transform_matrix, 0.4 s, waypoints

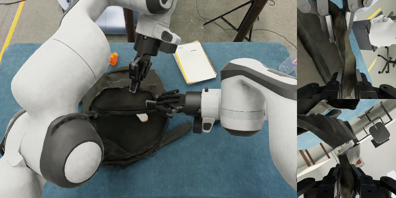R 463 -21 237, 15 95 -28, -81 28 52, 13. L 506 33 267, -71 29 -64, -55 35 76, 13. Camera 210 -9 852, 39 0 -92, 0 -100 0
right matrix: -0.574 -0.805 0.149 0.463 -0.150 0.282 0.948 -0.021 -0.805 0.522 -0.283 0.237; gripper: 0.013
left matrix: -0.447 -0.549 -0.706 0.506 -0.891 0.346 0.295 0.033 0.083 0.761 -0.644 0.267; gripper: 0.013

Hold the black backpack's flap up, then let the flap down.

right matrix: -0.573 -0.807 0.145 0.460 -0.153 0.279 0.948 -0.019 -0.805 0.521 -0.283 0.237; gripper: 0.000
left matrix: -0.453 -0.554 -0.699 0.508 -0.888 0.352 0.296 0.035 0.082 0.754 -0.652 0.266; gripper: 0.045
